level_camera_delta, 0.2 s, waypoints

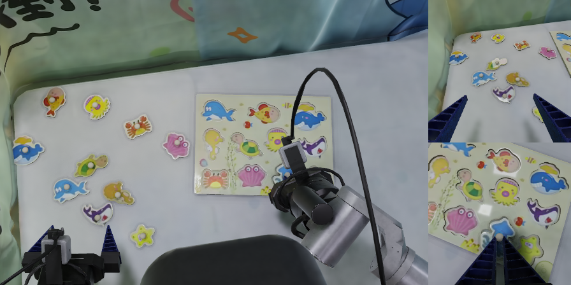R 156 1104 207, -19 85 49, 93 -1 37, 11. L -252 1018 89, -1 56 83, 100 2 0, 103. Camera 1134, 0 97 25, 100 0 0

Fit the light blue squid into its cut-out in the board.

R500506500500500500489
